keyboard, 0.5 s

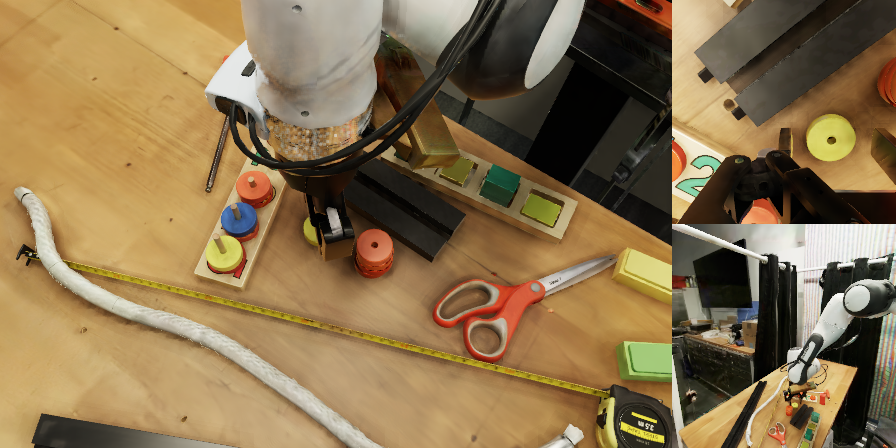R -15 533 280, 1 100 0, 27 0 -96, 56. Camera 555, 0 89 46, 100 0 0

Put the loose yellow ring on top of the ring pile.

> d1 f2 w1 x3
